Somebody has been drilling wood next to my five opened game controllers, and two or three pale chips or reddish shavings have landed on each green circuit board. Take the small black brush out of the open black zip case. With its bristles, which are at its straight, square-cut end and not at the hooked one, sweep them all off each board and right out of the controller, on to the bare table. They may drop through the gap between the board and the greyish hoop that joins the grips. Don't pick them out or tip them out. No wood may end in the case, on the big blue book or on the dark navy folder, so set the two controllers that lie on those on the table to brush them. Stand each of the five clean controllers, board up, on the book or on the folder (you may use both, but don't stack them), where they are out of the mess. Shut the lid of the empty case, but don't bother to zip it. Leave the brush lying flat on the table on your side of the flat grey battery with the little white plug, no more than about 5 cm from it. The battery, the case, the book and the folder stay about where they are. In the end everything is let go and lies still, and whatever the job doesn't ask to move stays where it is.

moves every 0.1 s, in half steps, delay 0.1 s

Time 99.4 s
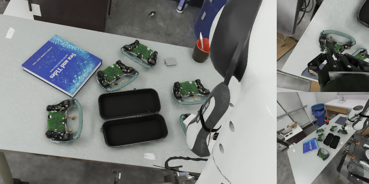C555 R605705352520597516438500578018e560550303

R524486515499528501490
R526502525499534501490
R525500529500534500490
R525496526499532499490
R525496523499532499490
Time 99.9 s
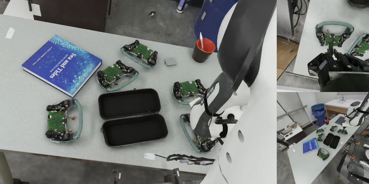C555 R611701356523597511460499592018e560547299

R523498525500532500490
R525498523500532500490
R516512510500534500490
R507524498499534499490
R498526493499518499490
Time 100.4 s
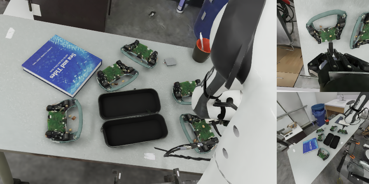C555 R616701360525597503491499600018e559549302

R501514501
R500502503
R494504500
R482508499
R473508499
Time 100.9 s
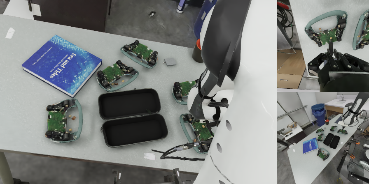C555 R614704360526597501495500600018e557551305

R469510498
R469510498
R473510499
R473510499
R470508499
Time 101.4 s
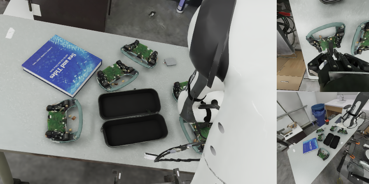C555 R606706359526597501495500600018e553551306

R470504499
R489484500
R503464500
R524450498
R534452499
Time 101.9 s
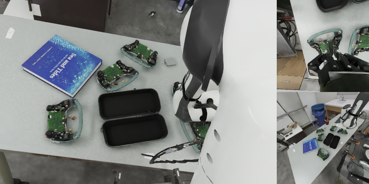C555 R602702360526597501496500600018e551549303

R555444500
R567430503
R542450502
R511486500
R493514502
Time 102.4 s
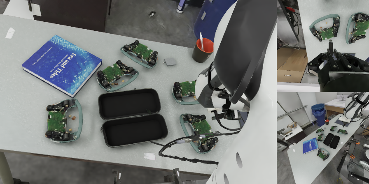C555 R614688360526597501496500600018e556542292

R500508503
R506498503
hold
hold
hold
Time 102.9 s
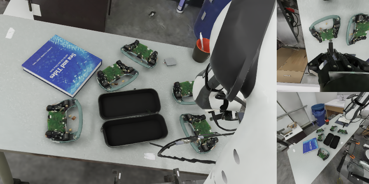C555 R613690360526597501496500600018e556543294

hold
R488504524500500508490
R479510549499500516490
R472514567499502521490
R472518567499502521490
R471516566499500521490
R472514564499502521490
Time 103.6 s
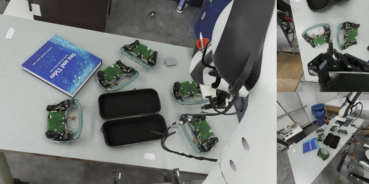C555 R607692373512599501496500600018e559547300

R472514567501502523490
R471516566501500523490
R484510540500500514490
R483508541499502513490
R473510552499502518490
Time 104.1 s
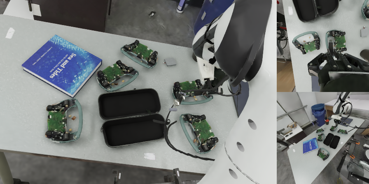C555 R601695387495600500497500600018e564554307

R468514572499500524490
R487512546500500514490
R484510540500502511490
R472508550500502517490
R468514572499502524490
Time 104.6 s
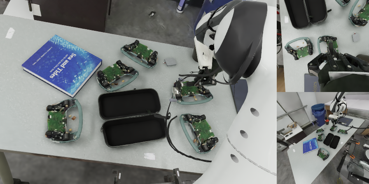C555 R594698400480598500499500600018e568562313

R488514544499500516490
R485510541499500513490
R470506552500502517490
R469512567500502520490
R488516544499500513490
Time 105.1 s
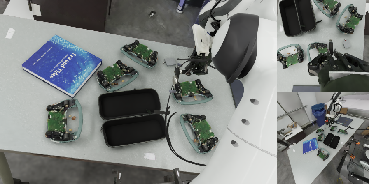C555 R588700414465594500500500600018e573573320

R488508533499500510490
R482500533500502511490
R485504533500502511490
R492510526500500508490
R491504521
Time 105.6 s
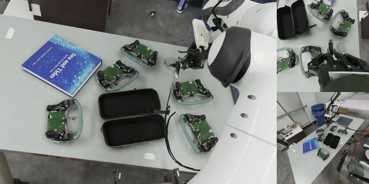C555 R585702422456590500500500600018e576584324

R488502519499500504490
R492504514499502504490
R493506516500502506490
R495504514
R492502514500500506490
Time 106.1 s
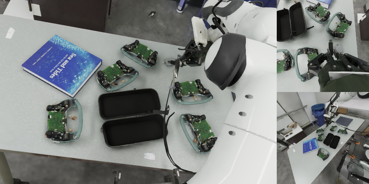C555 R583703427452588500501500600018e577590326

R495502509
R499502504
R499500501
R496500502
hold
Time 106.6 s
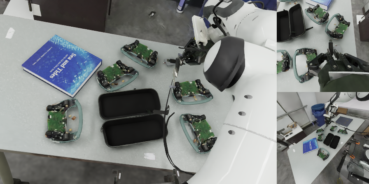C555 R582703428451587500501500600018e578593327

hold
hold
R500522500
R500542500
R500554503
R499546504
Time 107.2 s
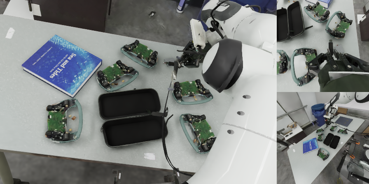C555 R582709428451587500501501600018e578595327

R499532504
R500518503
R503516503
R500516503
R500518503
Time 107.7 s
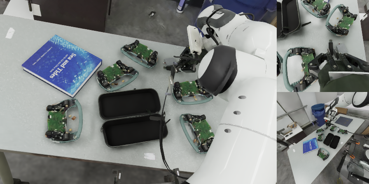C555 R582716428451587500501501600018e578601329

R500518503
R500514503
R501514501
R501514501
R500510503
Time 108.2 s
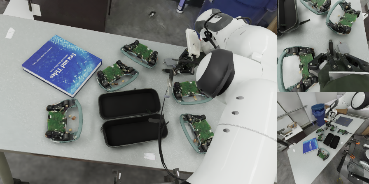C555 R582720428450587500501500600018e579604329

R500502503
hold
hold
hold
R501502501500500500514
R501502501500500500510
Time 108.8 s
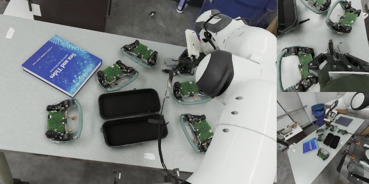C555 R582721428451587500501500600018e579605329

R500500500500500500510
hold
hold
hold
hold
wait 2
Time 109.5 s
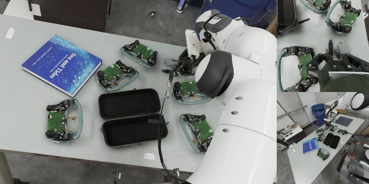C555 R582721428451587500501500600028e579605329

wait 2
R500472500
R500444500
R500406500499500501540
R500394497499500501540
R500438497500500500540
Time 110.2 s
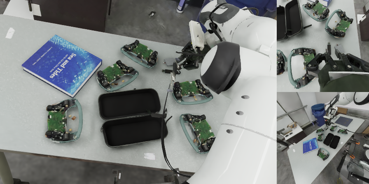C555 R582707429450587500501500600036e579597328

R498488496500500500540
R497520497500500500531
R500510503500500500523
R502494504500500500513
R500496503
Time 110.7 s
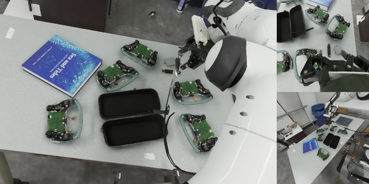C555 R582702428450587500501500600079e578592326

hold
hold
hold
R499504501499502499500e494502503
R490518502491508495500e479510510
